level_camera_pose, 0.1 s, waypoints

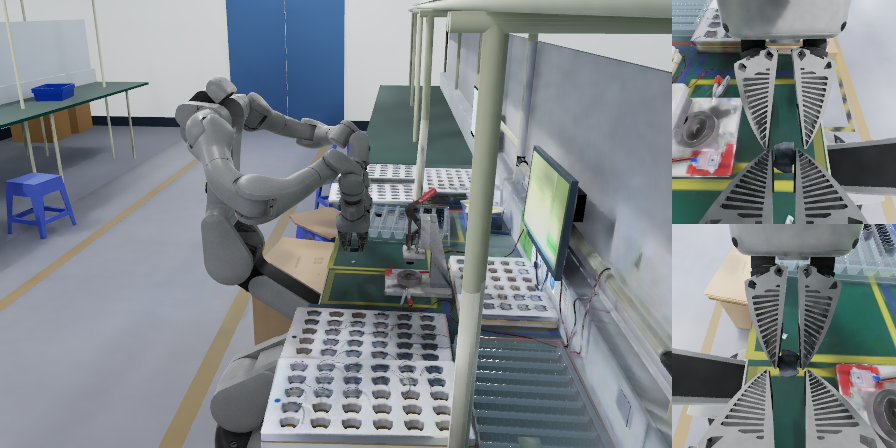R 56 713 1746, 4 85 53, 100 0 -7, 43. L 61 712 1777, -5 85 -53, -99 0 10, 27. Camera 818, 0 34 94, 100 0 0
R514678687504585553600500493043 L515678694495585447401500510027

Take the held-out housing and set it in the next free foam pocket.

R514679687504585553600500493044 L515678694495584447401500510023
